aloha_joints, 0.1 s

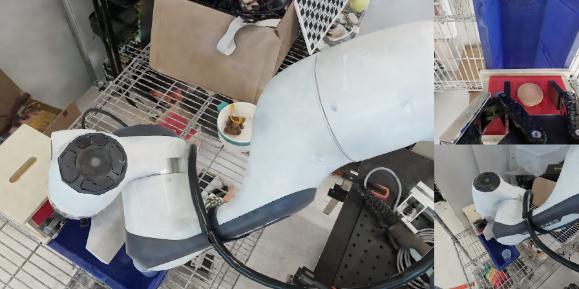R joints 15 50 9 -80 -35 153 45, 779 307 185, 47 2 -88, -5 100 0, 54. Camera 393 402 847, 29 -45 -84, -84 -54 0
[0.267, 0.870, 0.161, -1.400, -0.610, 2.664, 0.785, 0.61]

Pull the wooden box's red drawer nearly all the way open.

[0.267, 0.867, 0.161, -1.404, -0.607, 2.662, 0.784, 0.57]
